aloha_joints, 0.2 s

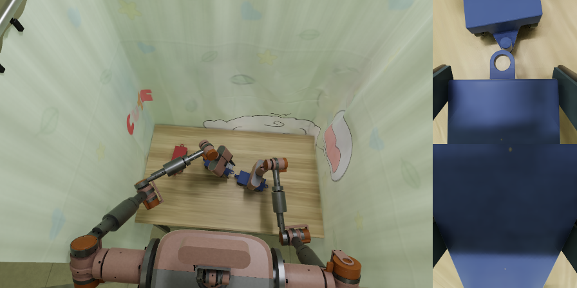R joints 125 -97 -97 -72 7 104 118, 462 -164 36, 4 15 -99, -96 27 0, 72. L joints -131 -101 150 -58 -50 70 63, 500 -46 69, -8 -46 -88, -92 38 -11, 74. Camera 24 -4 1399, 43 3 -90, 8 -100 1
[-2.285, -1.763, 2.617, -1.021, -0.877, 1.229, 1.095, 0.95, 2.176, -1.694, -1.698, -1.263, 0.119, 1.812, 2.055, 0.93]

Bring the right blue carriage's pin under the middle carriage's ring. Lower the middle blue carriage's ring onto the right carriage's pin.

[-2.285, -1.763, 2.617, -1.021, -0.877, 1.229, 1.097, 0.70, 2.177, -1.694, -1.699, -1.261, 0.120, 1.812, 2.055, 0.70]
